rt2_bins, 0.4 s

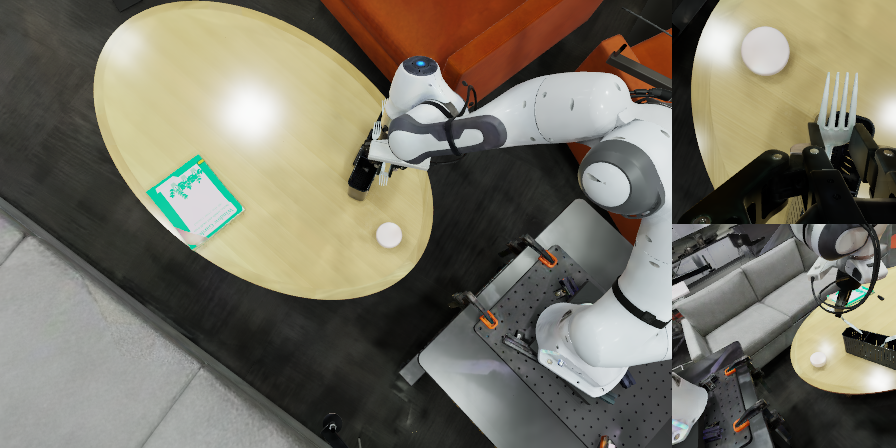R 578 18 262, -15 32 -94, 82 56 7, 25. Camera 355 403 1536, 16 -15 -97, -70 -71 0

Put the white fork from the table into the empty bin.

0 146 138 126 142 141 123 255
